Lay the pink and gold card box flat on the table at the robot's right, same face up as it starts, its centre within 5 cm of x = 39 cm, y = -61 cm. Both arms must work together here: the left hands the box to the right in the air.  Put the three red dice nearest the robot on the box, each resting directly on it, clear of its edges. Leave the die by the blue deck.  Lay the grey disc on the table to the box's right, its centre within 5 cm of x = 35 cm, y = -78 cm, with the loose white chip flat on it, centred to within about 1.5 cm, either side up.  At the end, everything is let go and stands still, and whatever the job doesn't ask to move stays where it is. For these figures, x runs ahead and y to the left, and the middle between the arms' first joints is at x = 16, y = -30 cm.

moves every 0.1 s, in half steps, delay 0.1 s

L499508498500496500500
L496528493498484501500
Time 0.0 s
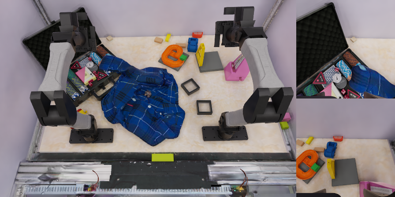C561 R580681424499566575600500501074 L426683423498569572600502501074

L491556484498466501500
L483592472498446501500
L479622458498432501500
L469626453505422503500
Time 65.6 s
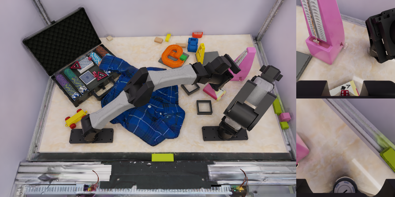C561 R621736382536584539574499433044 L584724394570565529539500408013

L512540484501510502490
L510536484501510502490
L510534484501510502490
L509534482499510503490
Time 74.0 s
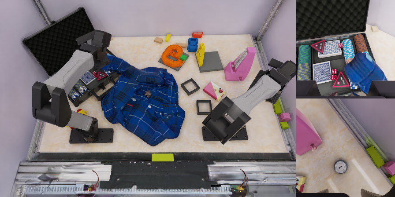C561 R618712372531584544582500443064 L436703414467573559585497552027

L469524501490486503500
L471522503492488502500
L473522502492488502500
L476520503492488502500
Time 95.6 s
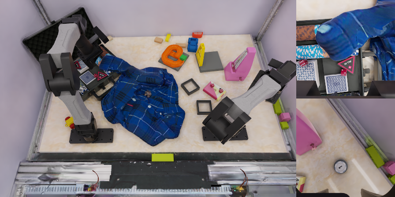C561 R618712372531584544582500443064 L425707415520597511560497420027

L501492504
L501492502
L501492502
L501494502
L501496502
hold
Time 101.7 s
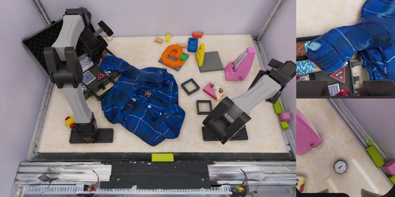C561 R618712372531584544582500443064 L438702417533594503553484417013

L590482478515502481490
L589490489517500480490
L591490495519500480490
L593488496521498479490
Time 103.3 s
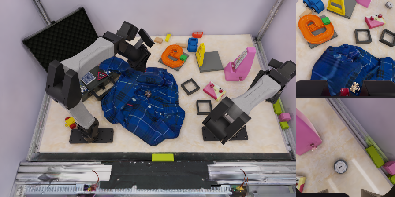C561 R618712372531584544582500443064 L493701404562577517540487409013

L591482495521498481490
L588482500520494483490
L587482504520492483490
L560486513515490489490
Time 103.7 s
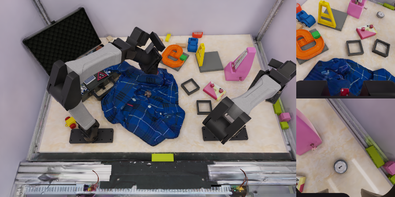C561 R618712372531584544582500443064 L508699399569570519536491407013

L562496510512490490490
L566506511510490493490
L578510503510492493490
L589506497510494493490
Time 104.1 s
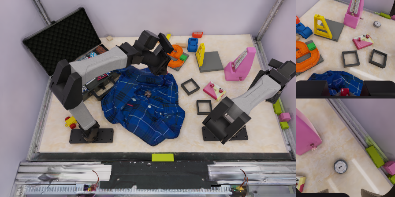C561 R618712372531584544582500443064 L518700397571567521535492407013

L592496501514492490490
L597484508515492487490
L572476517515490487490
L575472519514490485490
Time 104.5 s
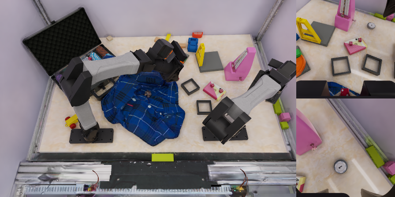C561 R618712372531584544582500443064 L531703392573565521533493406013

L580476515514490485490
L594480506514492485490
L602484498514494485490
L600484498512494486490
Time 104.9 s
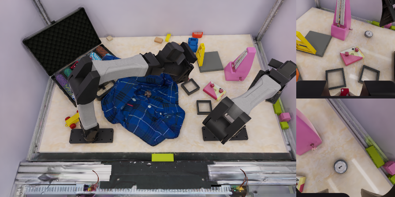C561 R618712372531584544582500443064 L543702389576561523533495406013

L601482502514494485490
L573478513513492488490
L572488515513492488490
L576498516511492488490
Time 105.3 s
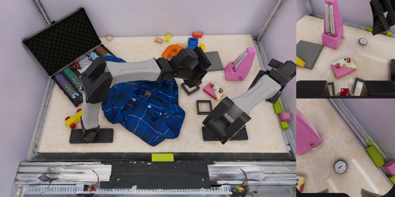C561 R618712372531584544582500443064 L554703386578557524531497405013

L574502517511492488490
L575520519508494491490
L570534524506494492490
L570532531506492492490
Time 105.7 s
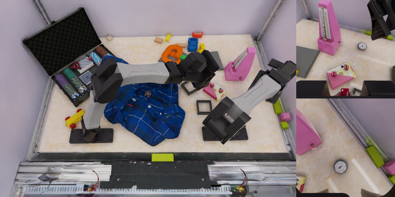C561 R618712372531584544582500443064 L565707386580555525531498405013

L563546533506492494490
L556554531506494494490
L553554530506494492490
L544536526506494492490
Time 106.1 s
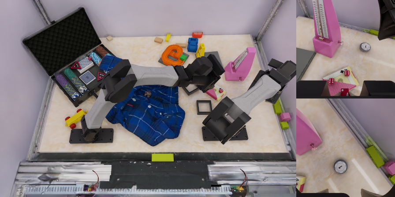C561 R618712372531584544582500443064 L572718389579556526532498405013

L536528522506494492490
L532516522507494489490
L532510522507496489490
L529514520508496491490
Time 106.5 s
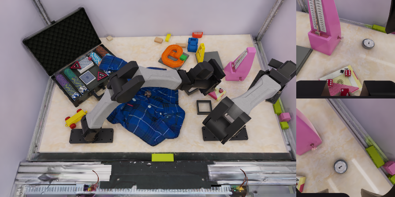C561 R618712372531584544582500443064 L574724390579555526533498405013

L524520518506496494490
L522518518506496494490
L520514517506496494490
L517508516506496494490
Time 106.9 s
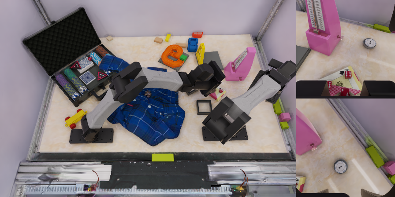C561 R618712372531584544582500443064 L575728390580554526533498405013

L517508516505496494490
L515514516505496496490
L515522514505496496490
L513520515504496499490
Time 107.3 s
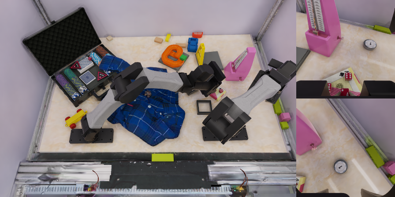C561 R618712372531584544582500443064 L576729391580553527533498405013

L513512515504496499490
L510504514505496496490
L510500514505496496490
L510498514505496496490
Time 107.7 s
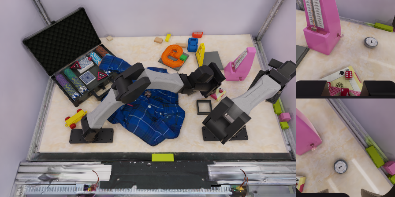C561 R618712372531584544582500443064 L576730391580553527533498405013

L510500514505496496490
L510500512504496499490
L507502510
L504498507
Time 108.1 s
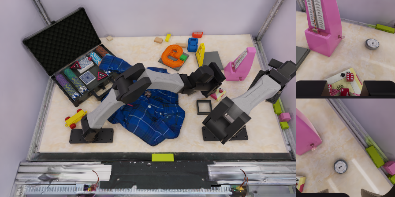C561 R618712372531584544582500443064 L578731392580552529534499406013

hold
hold
hold
hold
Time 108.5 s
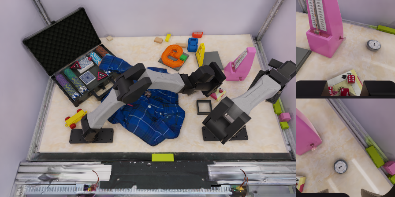C561 R618712372531584544582500443064 L578730393580552529535499406013

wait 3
L497508499
L497512499
L497512499500500500515
L497512499500500500515
L497512499500500500515
L497512499
L497512499
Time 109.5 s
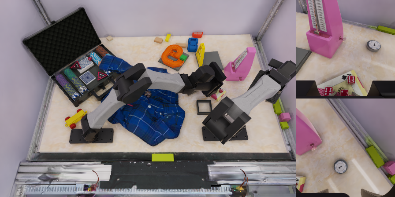C561 R618712372531584544582500443064 L578730393581551529535499406027

L497512499
L495512497
L488476495
L481438491
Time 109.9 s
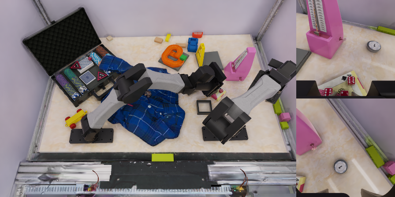C561 R618712372531584544582500443064 L578731393581551529535499406027

L460410485
L441380479
L427354473
L445370479
L440380477
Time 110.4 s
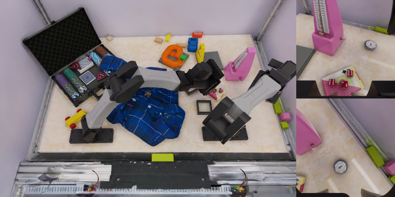C561 R618712372531584544582500443064 L571717390581551529535499406027

L452430481
L455468483496500508500
L469482487498500507500
L473486487498500507500
